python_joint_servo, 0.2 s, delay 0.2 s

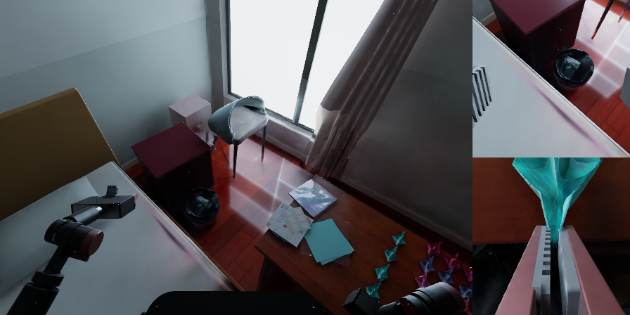R joints 82 -65 -102 -102 18 85 61, 212 -371 55, 6 -5 -100, -71 -71 -1, 4. L joints -81 -87 105 -114 13 58 -19, 549 391 215, 75 -1 -66, 1 -100 2, 70. Torso joints 238. Base. Camera 106 0 881, 69 0 -72, 0 -100 0
right.servo_j([1.430, -1.143, -1.786, -1.776, 0.319, 1.491, 1.071])
right.gripper.move(0.004)
left.servo_j([-1.407, -1.519, 1.837, -1.998, 0.228, 1.008, -0.337])
left.gripper.move(0.070)
torso.move(0.238)
base.move(0.000, 0.000, 0.000)

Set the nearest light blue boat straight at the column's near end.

right.servo_j([1.430, -1.145, -1.790, -1.750, 0.315, 1.473, 1.071])
right.gripper.move(0.002)
